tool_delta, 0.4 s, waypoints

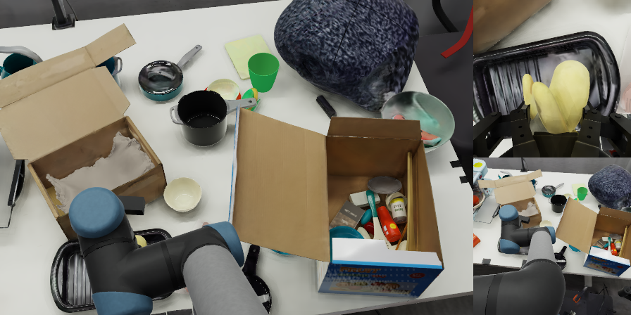R -214 972 385, -4 99 12, 100 4 -3, 51. Camera 1052, 0 84 54, 100 0 0

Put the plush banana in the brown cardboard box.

R525487402500501500460
